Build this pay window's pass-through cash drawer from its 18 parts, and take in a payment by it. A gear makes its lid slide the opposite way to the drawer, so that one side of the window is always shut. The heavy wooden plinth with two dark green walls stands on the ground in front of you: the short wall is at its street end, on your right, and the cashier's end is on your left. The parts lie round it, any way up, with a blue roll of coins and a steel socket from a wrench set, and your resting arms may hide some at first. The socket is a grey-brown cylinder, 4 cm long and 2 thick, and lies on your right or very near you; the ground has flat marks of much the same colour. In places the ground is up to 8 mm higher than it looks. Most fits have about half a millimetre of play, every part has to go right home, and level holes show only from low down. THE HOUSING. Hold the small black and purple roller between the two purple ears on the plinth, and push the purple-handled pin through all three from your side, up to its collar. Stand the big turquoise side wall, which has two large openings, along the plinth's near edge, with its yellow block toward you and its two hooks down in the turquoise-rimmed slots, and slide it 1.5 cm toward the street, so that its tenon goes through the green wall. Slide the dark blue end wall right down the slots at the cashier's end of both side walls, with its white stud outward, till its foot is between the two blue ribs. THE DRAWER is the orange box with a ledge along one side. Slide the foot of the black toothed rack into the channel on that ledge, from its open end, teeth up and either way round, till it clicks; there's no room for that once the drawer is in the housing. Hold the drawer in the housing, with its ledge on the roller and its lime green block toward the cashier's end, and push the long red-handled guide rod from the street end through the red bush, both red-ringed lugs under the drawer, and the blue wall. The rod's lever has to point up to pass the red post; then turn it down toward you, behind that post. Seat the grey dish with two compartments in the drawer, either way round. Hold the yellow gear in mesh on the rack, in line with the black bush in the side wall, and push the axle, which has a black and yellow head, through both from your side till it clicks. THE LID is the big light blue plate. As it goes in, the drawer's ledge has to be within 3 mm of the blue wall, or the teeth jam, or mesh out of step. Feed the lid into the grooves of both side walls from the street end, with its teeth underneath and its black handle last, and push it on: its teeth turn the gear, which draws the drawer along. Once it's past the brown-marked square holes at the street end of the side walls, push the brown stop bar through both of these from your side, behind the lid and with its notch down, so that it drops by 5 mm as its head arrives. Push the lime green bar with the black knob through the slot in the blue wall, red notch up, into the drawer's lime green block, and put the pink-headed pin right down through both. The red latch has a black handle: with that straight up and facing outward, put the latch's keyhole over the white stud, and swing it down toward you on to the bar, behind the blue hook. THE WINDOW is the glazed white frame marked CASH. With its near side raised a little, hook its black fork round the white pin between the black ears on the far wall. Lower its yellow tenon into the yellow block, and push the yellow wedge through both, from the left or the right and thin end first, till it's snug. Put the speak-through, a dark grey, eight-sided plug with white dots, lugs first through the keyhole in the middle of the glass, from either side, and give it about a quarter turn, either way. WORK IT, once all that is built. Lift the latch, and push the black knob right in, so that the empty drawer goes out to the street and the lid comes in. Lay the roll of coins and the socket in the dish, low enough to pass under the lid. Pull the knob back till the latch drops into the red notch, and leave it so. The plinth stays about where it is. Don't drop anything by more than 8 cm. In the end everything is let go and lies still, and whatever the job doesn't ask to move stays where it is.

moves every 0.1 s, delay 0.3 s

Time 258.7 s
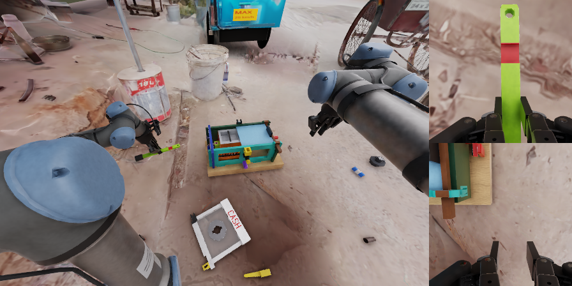C549 R604614364499600501599501512031 L422659380523597509537500407020

L557496501500512499490
L544497500500509499490
L522499500501504500490
L509500500
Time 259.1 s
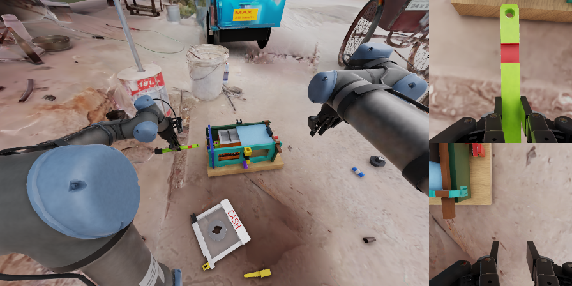C549 R604614364499600501599501512031 L448657383525597504518499402020

hold
hold
hold
hold
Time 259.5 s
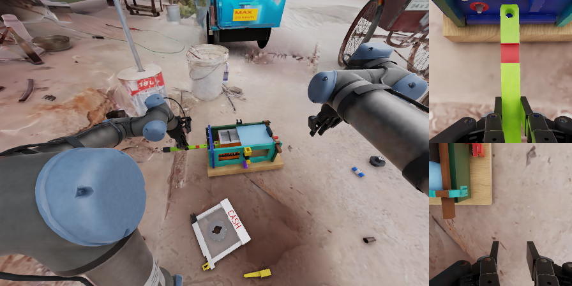C549 R604614364499600501599501512031 L457657383526597503512500401020

L503499501
L507499501500501499490
L510498502
L511499502499501498490
L507500501
L504501500
L501501500
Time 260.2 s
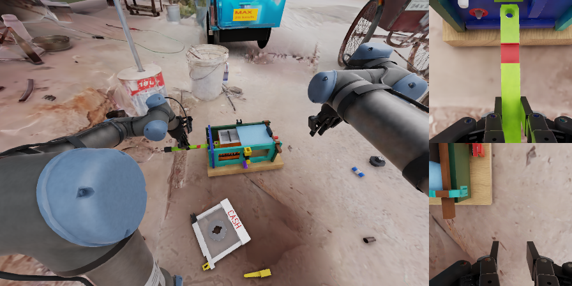C549 R604614364499600501599501512031 L459656383527596503511500401020

hold
L502501500
L504500500
L504500501
L504500501
L504500501
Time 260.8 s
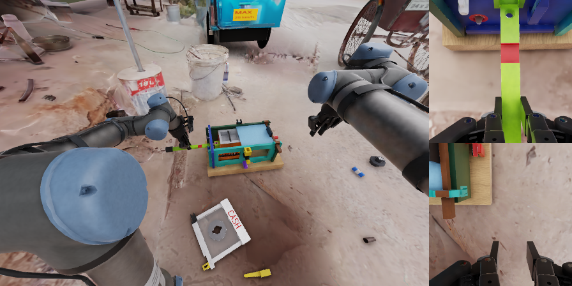C549 R604614364499600501599501512031 L460656383527596502511499401020

L505500501
L507500501
L509500502
L511500502
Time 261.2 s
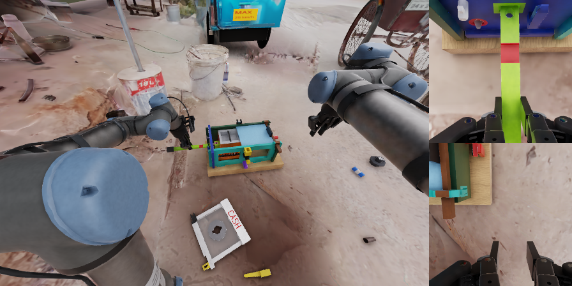C549 R604614364499600501599501512031 L462656383527596502511499401020

L511500502
L508500501
L506500501
L504500501
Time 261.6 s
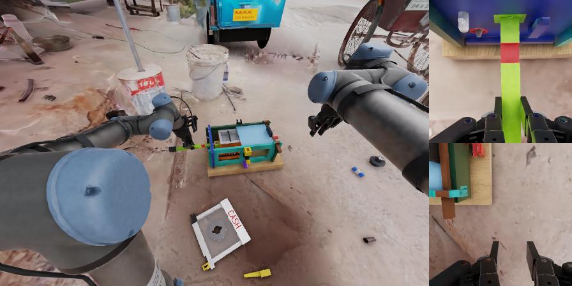C549 R604614364499600501599501512031 L465656384528596502511499401020

L504500501
L504500501
L504500501
L504500501
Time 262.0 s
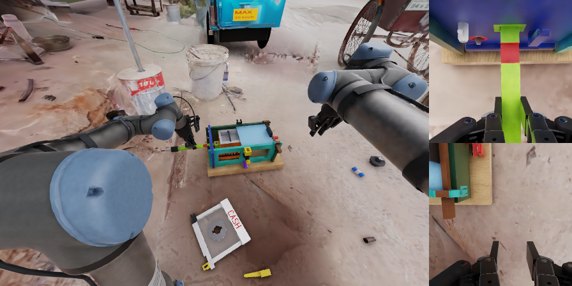C549 R604614364499600501599501512031 L467657384528596502511499401020

L506500501
L509500502
L511500502
L509500502
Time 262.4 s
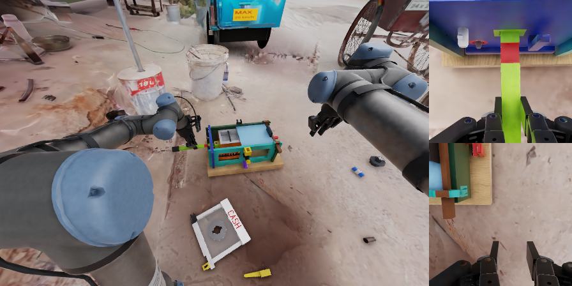C549 R604614364499600501599501512031 L469657384528596502511499401020

L505500501
hold
hold
hold
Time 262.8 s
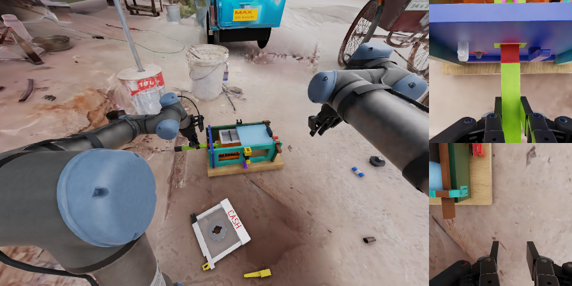C549 R604614364499600501599501512031 L472657385528596502511499401020

L503499501
L505499501
L505500501
hold
hold
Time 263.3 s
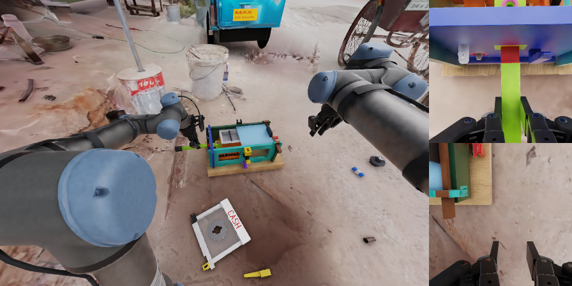C549 R604614364499600501599501512031 L473657385527596502511499401020

hold
hold
L502500500
L503500500
L503500500
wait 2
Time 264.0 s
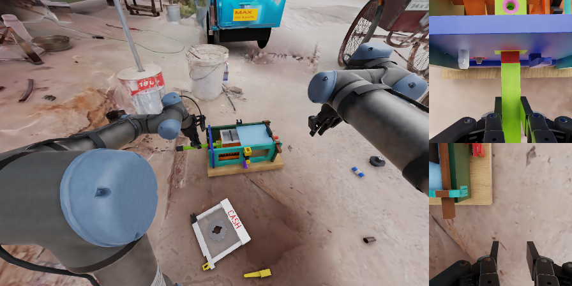C549 R604614364499600501599501512031 L474657385527596502511499401020

hold
L500500500500500500514
L500500500500500500514
L500500500500500500514
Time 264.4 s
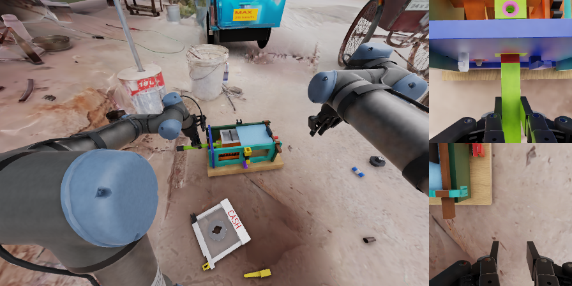C549 R604614364499600501599501512031 L475657385527596502511499401020

L500500500500500500507
hold
hold
R519506498500503500500 L495483500
